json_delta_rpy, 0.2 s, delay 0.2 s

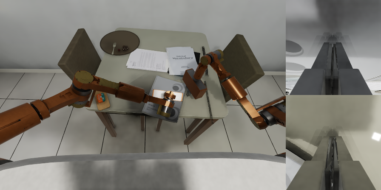R 545 -294 14, 0 1 -100, -95 -30 0, 0. L 537 -146 25, 56 -11 -82, 18 98 -1, 0. Base. Head 0 56. Camera 76 3 736, 55 -1 -84, -2 -100 0

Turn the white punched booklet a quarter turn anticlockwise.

{"left": {"position": {"x": 0.6, "y": -0.6, "z": -1.4}, "rotation": {"roll": 0.0, "pitch": -0.2, "yaw": -0.1}}}
